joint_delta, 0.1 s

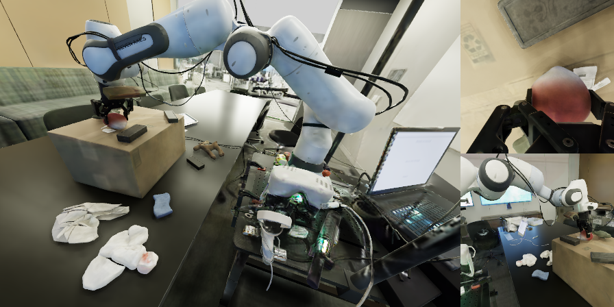R joints 17 56 -16 -58 10 125 18, 823 103 300, 19 -4 -98, 24 97 1, 74. Camera 193 565 595, 17 -83 -53, -95 -29 15

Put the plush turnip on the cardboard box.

R503499498498497500501466
